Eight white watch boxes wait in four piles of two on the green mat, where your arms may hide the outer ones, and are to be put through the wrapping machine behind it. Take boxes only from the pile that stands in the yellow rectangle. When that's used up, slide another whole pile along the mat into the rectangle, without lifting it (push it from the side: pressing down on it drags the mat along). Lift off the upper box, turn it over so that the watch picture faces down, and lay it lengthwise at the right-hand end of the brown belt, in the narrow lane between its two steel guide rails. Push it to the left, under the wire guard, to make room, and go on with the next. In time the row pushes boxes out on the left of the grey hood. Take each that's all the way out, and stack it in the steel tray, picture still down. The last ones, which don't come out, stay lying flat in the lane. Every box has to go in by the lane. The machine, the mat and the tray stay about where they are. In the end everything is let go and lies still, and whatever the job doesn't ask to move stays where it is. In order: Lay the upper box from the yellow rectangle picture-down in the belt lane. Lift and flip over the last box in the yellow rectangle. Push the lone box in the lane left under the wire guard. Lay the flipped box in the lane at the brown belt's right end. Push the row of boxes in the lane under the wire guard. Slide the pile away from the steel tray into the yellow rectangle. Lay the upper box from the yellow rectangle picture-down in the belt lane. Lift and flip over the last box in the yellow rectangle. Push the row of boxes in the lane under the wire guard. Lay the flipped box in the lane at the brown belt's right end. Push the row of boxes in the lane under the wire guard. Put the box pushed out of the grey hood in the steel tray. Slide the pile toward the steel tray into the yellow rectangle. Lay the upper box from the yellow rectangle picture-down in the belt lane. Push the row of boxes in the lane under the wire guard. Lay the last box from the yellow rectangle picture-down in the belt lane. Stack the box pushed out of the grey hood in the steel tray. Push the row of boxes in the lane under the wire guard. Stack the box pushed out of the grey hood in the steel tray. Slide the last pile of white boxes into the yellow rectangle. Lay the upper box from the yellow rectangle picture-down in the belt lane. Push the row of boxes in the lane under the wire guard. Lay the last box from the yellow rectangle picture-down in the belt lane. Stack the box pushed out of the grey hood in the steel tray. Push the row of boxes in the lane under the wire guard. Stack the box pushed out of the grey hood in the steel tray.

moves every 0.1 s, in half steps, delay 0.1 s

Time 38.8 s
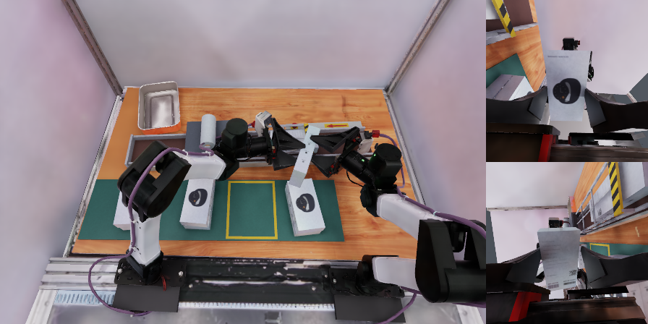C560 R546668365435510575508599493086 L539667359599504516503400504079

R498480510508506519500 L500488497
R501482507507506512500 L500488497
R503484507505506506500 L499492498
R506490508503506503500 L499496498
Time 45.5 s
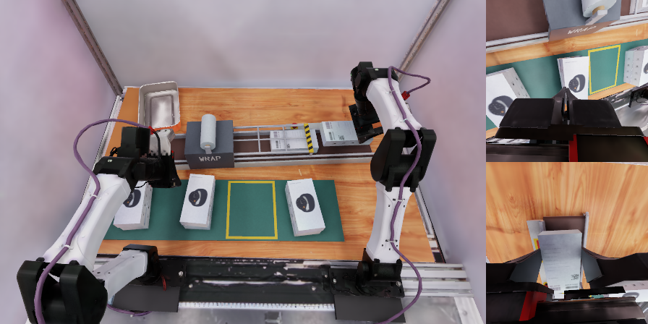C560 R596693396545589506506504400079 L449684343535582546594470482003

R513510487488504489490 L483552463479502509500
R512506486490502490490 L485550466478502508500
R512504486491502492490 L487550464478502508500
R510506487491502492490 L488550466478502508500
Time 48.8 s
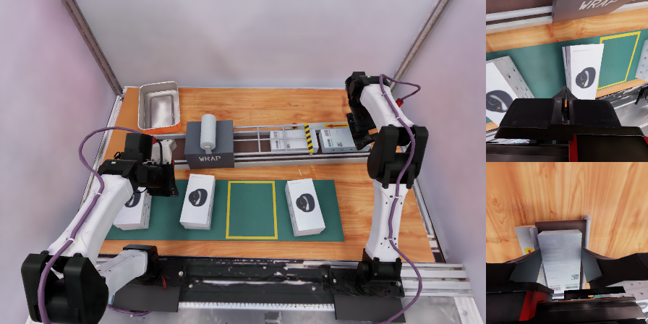C560 R598703394549587500504498400079 L447692338531588537595473485003

R501500494499500506514
R502494496501500504507
R506498495497496518506
R512502493492490532500
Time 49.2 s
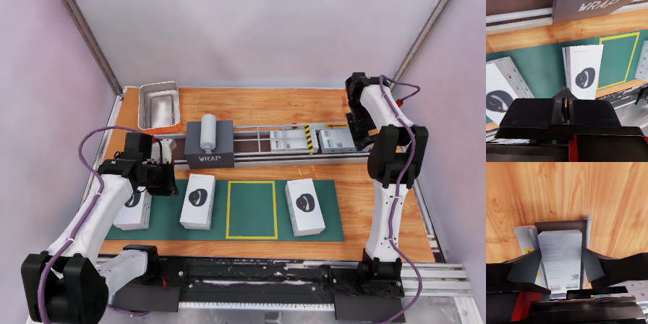C560 R598703394548588500504498400085 L447691339531587538595473485003

R532500492492490548500
R548500492494490556500
R554506490493492555500
R550516488493494552500
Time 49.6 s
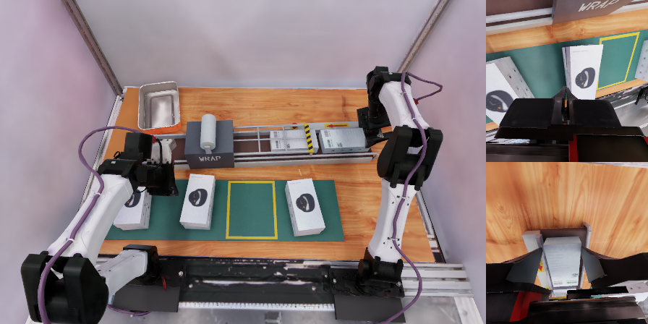C560 R606699396533594503504502400085 L447691339531587538595473485003

R525540493491492543500
R503556495490492536500
R484556493491492530460
R475550492491494528460
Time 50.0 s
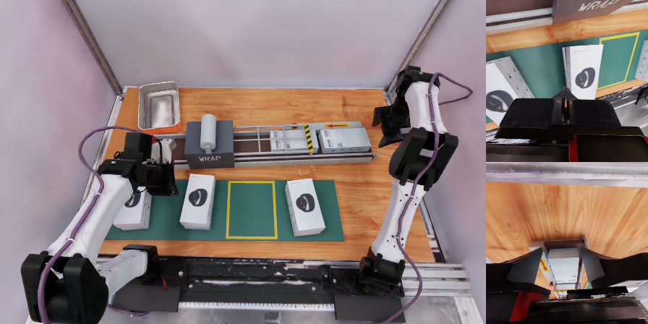C560 R615701396518598503503503400080 L447691339531587538595473485003

R469526494496498521461
R465512498498500517489
R458514495497500515493
R451514493497502515500
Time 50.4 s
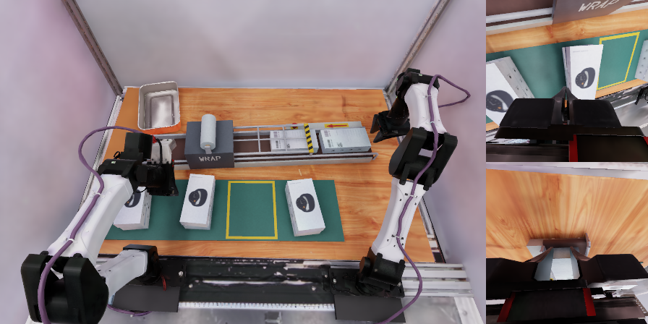C560 R613702397512599504504503400037 L447691339531587538595473485003

R444514491497502515500
R434512492497500515500
R431500497500500516500
R428492497503502516500
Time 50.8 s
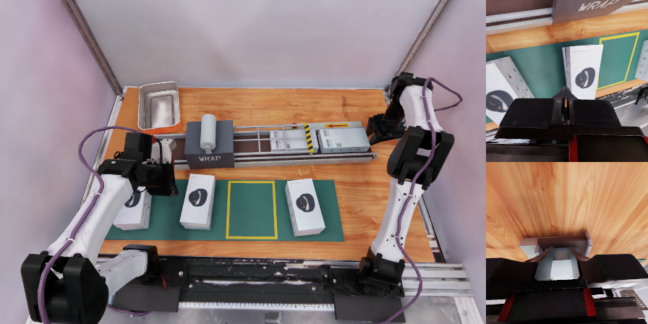C560 R608705395508600501503500400036 L447691339531587538595473485003

R415492497503502516500
R405494494501502517500
R394492496501502517500
R381494496501502520500
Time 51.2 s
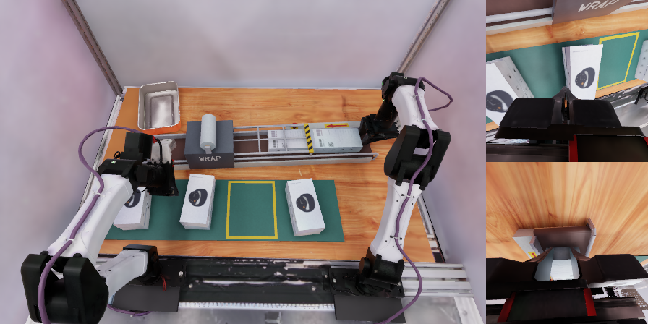C560 R601705395507600501502501400036 L447691339531587538595473485003

R374496491498502517500
R373496486497502515500
R372498482496504514500
R374500478493504513500
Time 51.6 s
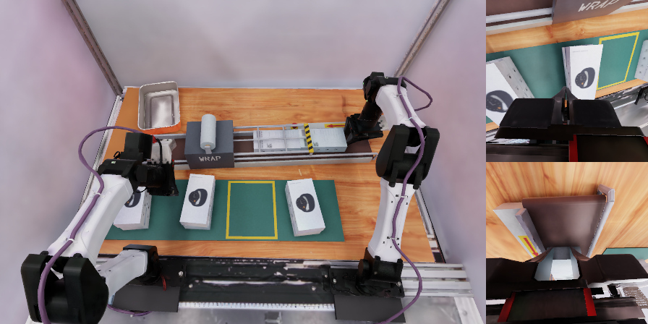C560 R587705396506600502503501400036 L447691339531587538595473485003

R377498481493504513500
R377498484494502512500
R392498481494502512500
R408500482494500512500
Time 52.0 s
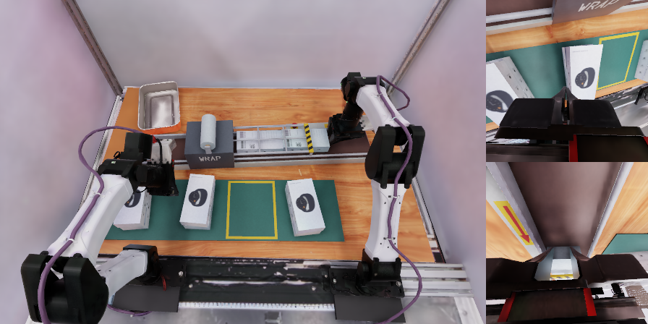C560 R572705395505600502503502400036 L447691339531587538595473485003

R434500482493500511500
R452500482493500511500
R474498477491494508500
R487494474489486506500
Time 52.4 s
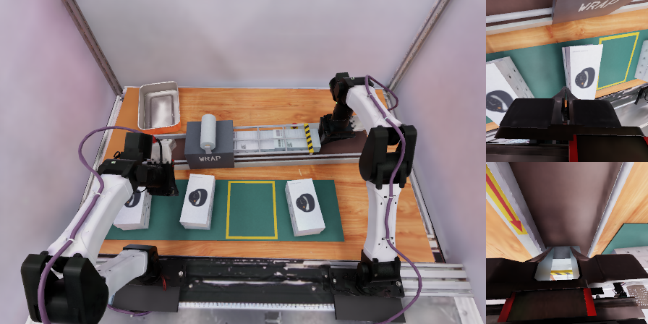C560 R566705395505600502503502400036 L447691339531587538595473485003

R502484470490474503500
R515476470489466499500
R528464477493456498500
R539456484496448495500
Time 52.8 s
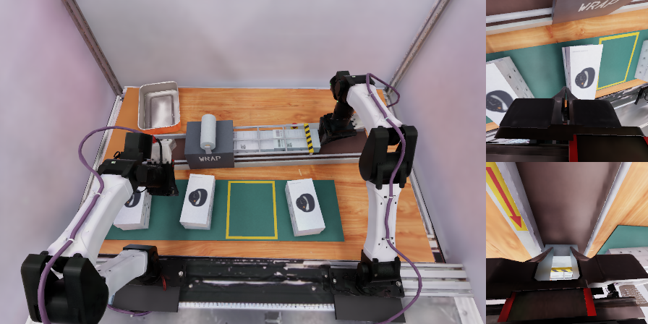C560 R567702394505600502512501401036 L447691339531587538595473485003

R541462487502444493500
R541470485507442492500
R531486462508440494500
R521486447512438498500
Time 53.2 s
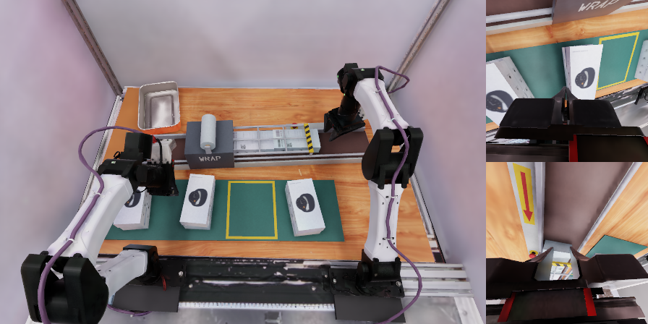C560 R571697394507600505535502406036 L447691339531587538595473485003

R516488431514438502500
R513490430518438503500
R508500427517438505500
R502508426515438506500
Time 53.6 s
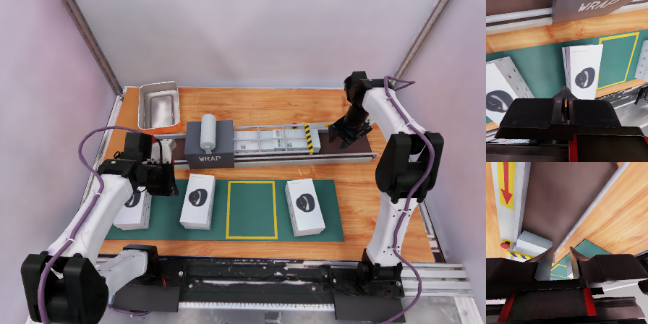C560 R575695381506599510559504419036 L447691339531587538595473485003

R499514429515436509470
R498518427515436509470
R499520426513436510478
R498522424513436510500
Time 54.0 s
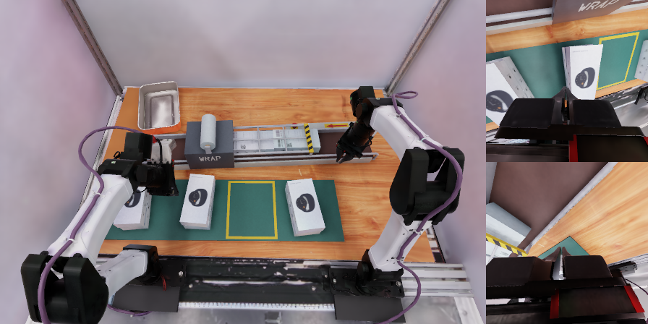C560 R576696368502599515578508438004 L447691339531587538595473485003

R498522424513436510500
R496526421513436510500
R497526417513436510500
R499526419512438508500
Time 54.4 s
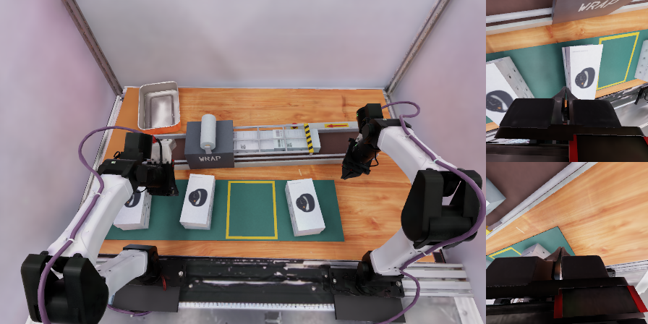C560 R577699354496598518592511462002 L447691339531587538595473485003

R498520443509452508500
R497522451508456507500
R496524457508462507500
R495530450505464506500
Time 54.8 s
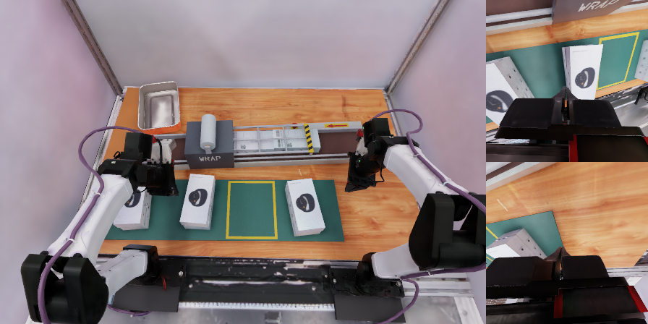C560 R578700345491597521598513483002 L447691339531587538595473485003

R498530456503472507500
R496530470505478506500
R496532475503484507500
R494532479502486506500
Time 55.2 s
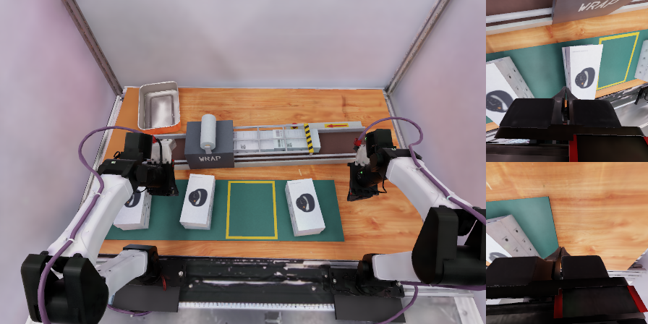C560 R580703339489597521599512495002 L447691339531587538595473485003

R492528483501490507500
R492526486499492508500
R490528485498494510500
R489530483498496510500
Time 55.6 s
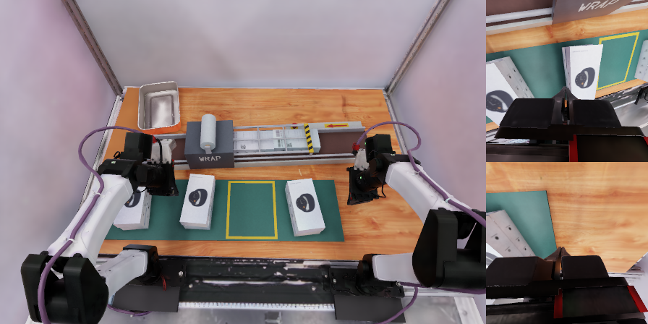C560 R580705337489597521599511498002 L447691339531587538595473485003

R487526484498496510500
R487522487498496510500
R488516492499496508500
R488516492499496508500
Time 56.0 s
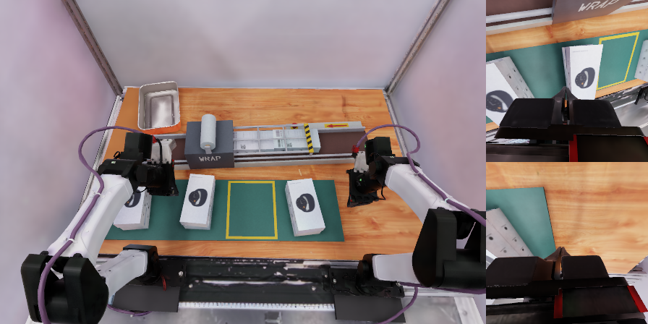C560 R580707336489597521599512498002 L447691339531587538595473485003

R487516490498496510500
R488516489498496510500
R488514489496496508500
R492508493498498504500
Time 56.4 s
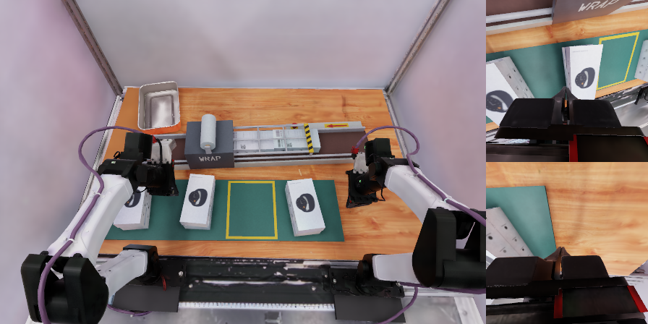C560 R579708336487597521599514499002 L447691339531587538595473485003

R494504499
hold
hold
hold
